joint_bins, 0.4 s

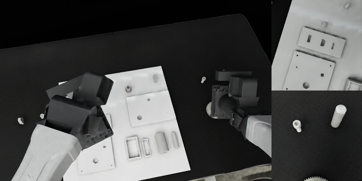R joints -12 99 52 -4 1 0, 386 -334 25, 62 -14 -77, -22 -98 1, 30. L joints -31 107 101 -70 -14 -44, 331 67 157, 33 9 -94, 26 -97 0, 43. Camera 145 -1 763, 44 -10 -89, -22 -98 0

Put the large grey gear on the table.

128 128 128 128 128 128 146 128 129 128 128 128 128 146
